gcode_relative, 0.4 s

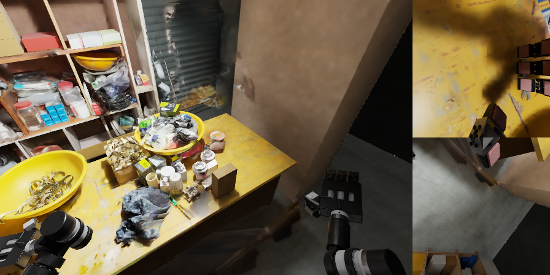R 517 -474 145, 76 18 -62, 19 -98 -6, 117, tips -37 85 167, 69 210 227, 67 239 202, 64 257 170. L 420 643 31, 70 51 -50, 70 -59 40, 73, tips -24 -98 157, -8 -171 179, -15 -193 154, -17 -214 128. Base. Camera 112 -4 816, 78 -2 -62, -3 -100 0

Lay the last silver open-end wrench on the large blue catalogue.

T2 G91 G1 X0.2 Y1.4 Z-2.5 A0.0 B0.0 C-0.2 S72.7
T2 M100 (middle) 1.2 0.8 -0.8
